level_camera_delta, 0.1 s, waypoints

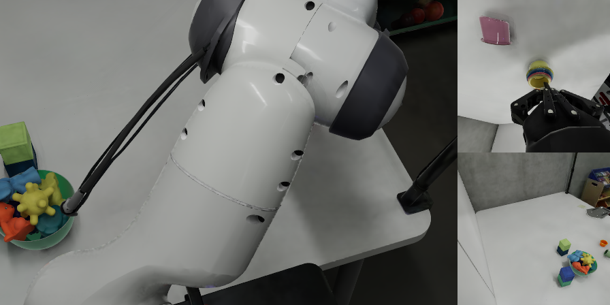R 55 1061 795, -46 89 0, -2 -2 -100, 0. Camera 1152, 0 81 58, 100 0 0

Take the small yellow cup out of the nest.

R489534512502500500500
